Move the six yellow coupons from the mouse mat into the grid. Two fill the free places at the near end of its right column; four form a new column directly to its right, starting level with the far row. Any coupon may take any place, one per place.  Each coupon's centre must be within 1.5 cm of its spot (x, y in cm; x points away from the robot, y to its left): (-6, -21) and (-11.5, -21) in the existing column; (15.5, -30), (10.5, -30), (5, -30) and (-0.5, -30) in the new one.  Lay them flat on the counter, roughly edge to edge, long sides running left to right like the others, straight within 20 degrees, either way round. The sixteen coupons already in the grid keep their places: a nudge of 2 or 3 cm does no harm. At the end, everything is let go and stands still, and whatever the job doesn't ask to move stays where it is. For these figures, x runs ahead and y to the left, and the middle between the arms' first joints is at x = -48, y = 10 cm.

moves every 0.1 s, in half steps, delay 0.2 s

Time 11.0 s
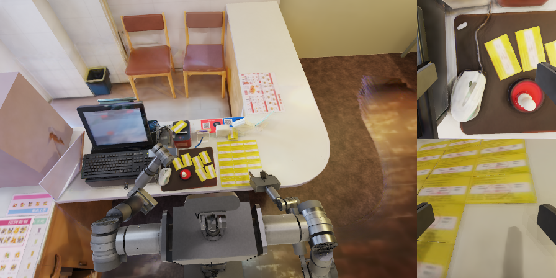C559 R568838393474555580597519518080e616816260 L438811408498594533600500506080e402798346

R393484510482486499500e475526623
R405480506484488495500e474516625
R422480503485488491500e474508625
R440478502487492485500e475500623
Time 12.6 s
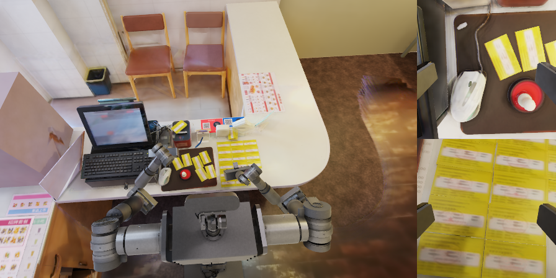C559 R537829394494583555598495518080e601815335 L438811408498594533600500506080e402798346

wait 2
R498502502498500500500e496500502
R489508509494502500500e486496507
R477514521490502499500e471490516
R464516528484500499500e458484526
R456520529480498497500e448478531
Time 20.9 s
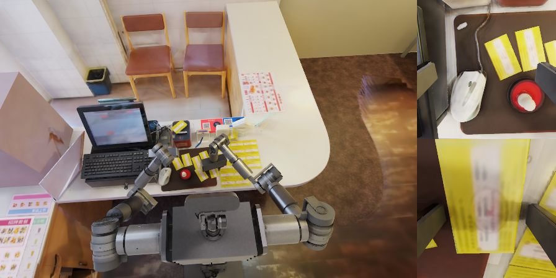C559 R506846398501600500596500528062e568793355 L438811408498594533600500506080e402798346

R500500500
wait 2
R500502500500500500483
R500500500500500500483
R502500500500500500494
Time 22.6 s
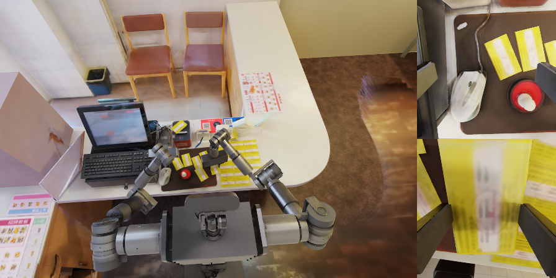C559 R507835399501600500596499527050e568789359 L438811408498594533600500506080e402798346

R572516568500550500500e541496520
R597518586498562498500e551494525
R616518595498574498500e558490528
R632516598500580500500e567490526
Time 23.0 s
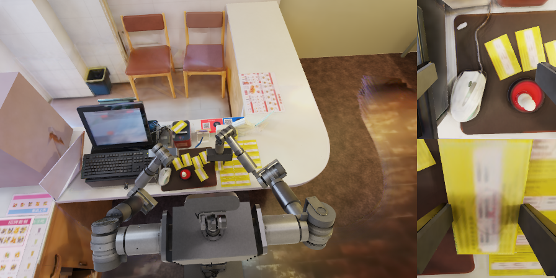C559 R520839411501600498600499490050e575789362 L438811408498594533600500506080e402798346

R648516597500584498500e573490524
R657516590500586498500e575486525
R658512580502584500500e575486521
R656508568502580500500e573486516
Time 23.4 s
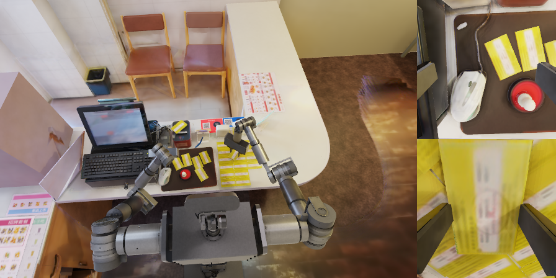C559 R546842429501600498579498439050e587786367 L438811408498594533600500506080e402798346

R647506555500572500500e567484514
R632504542500564500500e560484510
R610500531502554500500e550488505
R581500521502538502500e538492502
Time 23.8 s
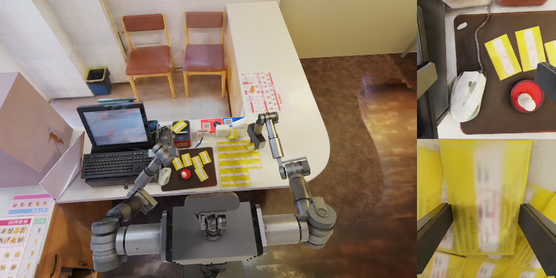C559 R580845444501600498526498403050e601783370 L438811408498594533600500506080e402798346

R547500511500522502500e522494501
R520500503500508500500e508496502
R504498502
R500500500
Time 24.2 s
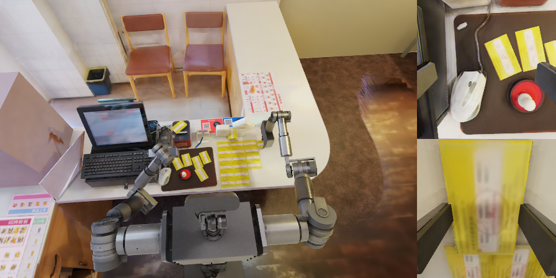C559 R591845447500600499507499400050e607781371 L438811408498594533600500506080e402798346

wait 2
R499504510
R499510522
R497510524
R497504514500500500514
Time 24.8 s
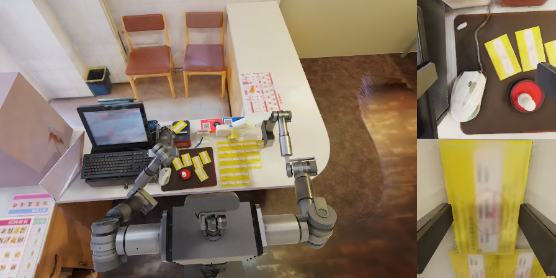C559 R593846449500600499506499400050e607780372 L438811408498594533600500506080e402798346

R498500504500500500512
hold
hold
hold
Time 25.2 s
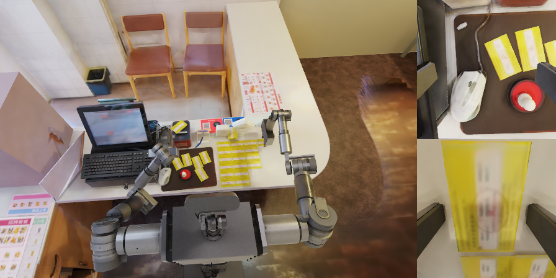C559 R592846451500600499505499400063e607778373 L438811408498594533600500506080e402798346

hold
R502460472
R503420444
R504412440
R510412440e511522483
R506450470e498512492
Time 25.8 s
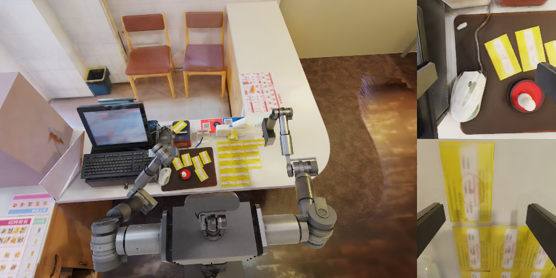C559 R591834444500600500507500400063e609781371 L438811408498594533600500506080e402798346

R496492496
hold
hold
hold
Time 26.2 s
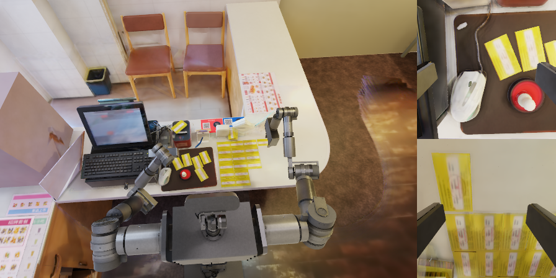C559 R593825438500600500506500400063e610783369 L438811408498594533600500506080e402798346

hold
R494502502500496500500e496500502
R474508504502486500500e486500501
R447514507502470498500e474502500
R421522507504456498500e460504502
R397526508506446498500e450506499
